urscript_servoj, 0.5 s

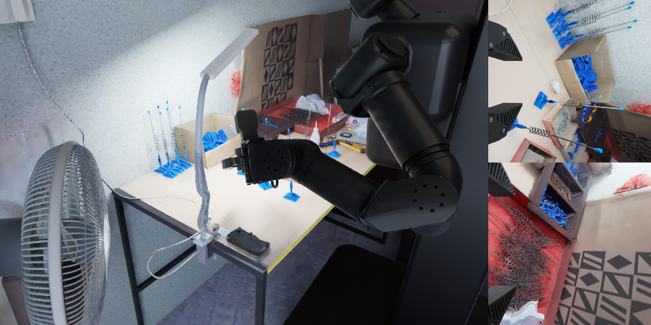R joints 26 -21 -51 -133 -9 52 63, 374 -457 150, 76 31 -58, 37 -93 -1, 108. L joints 51 29 38 -148 27 36 -40, 309 246 136, 64 -54 -54, -64 -77 1, 58. Camera -230 981 626, 51 -72 -47, -81 -59 1
servoj([0.4622, -0.3680, -0.8820, -2.3158, -0.1622, 0.9042, 1.0939]) # right
rq_move(0) # right
servoj([0.8952, 0.5083, 0.6570, -2.5900, 0.4677, 0.6234, -0.6921]) # left
rq_move(117) # left

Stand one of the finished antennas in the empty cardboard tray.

servoj([1.0895, 0.5485, 0.7746, -2.6816, 0.4065, 0.5821, -0.8555]) # left
rq_move(140) # left
